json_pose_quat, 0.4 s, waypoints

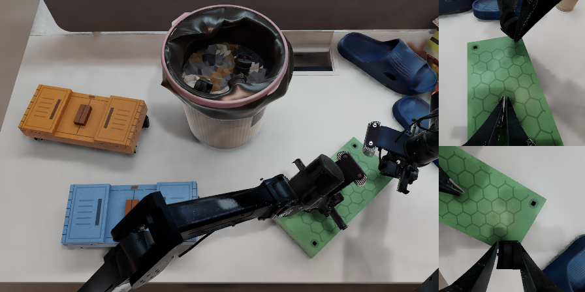R 353 -359 77, 9 25 -96, 92 -39 -1, 28. L 299 -240 55, 34 -61 -72, -88 -48 0, 0. Camera 3 -4 855, 45 2 -89, 2 -100 -2
{"right": {"position": [0.353, -0.359, 0.077], "rotation": [0.078, -0.826, -0.547, -0.108], "gripper": 0.028}, "left": {"position": [0.299, -0.240, 0.055], "rotation": [0.189, 0.798, -0.473, 0.323], "gripper": 0.000}}

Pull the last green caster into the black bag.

{"right": {"position": [0.355, -0.354, 0.112], "rotation": [0.075, -0.826, -0.546, -0.114], "gripper": 0.000}, "left": {"position": [0.291, -0.225, 0.031], "rotation": [0.173, 0.807, -0.480, 0.297]}}
